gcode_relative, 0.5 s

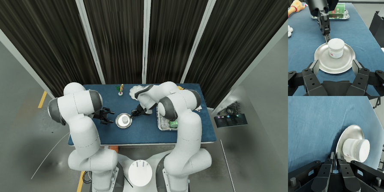R 411 85 23, -30 63 -72, -29 65 70, 5. L 373 240 78, 4 -85 -52, -100 -5 0, 68. Camera -167 -4 1185, 57 -1 -82, 2 -100 2

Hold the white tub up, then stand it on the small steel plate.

T1 G91 G1 X1.1 Y-2.8 Z4.3 A0.1 B0.1 C0.0 S19.6
T2 G91 G1 X0.2 Y-44.3 Z-26.1 A-0.1 B0.0 C-0.1 S68.4
